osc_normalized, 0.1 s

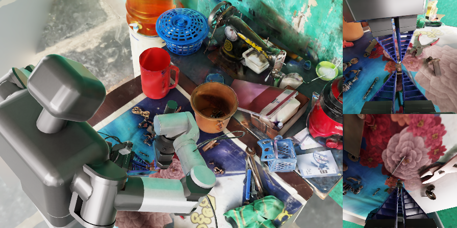R 290 -85 26, -15 9 -98, -55 -83 0, 12. L 267 -58 9, 56 -74 -38, -79 -61 0, 15. Camera -202 -676 1540, 38 40 -83, 72 -69 0

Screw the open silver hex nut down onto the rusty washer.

[0.000, 0.000, 0.000, 0.001, -0.003, -0.202, 0.90, 0.000, 0.000, 0.000, 0.000, 0.000, 0.000, 1.00]
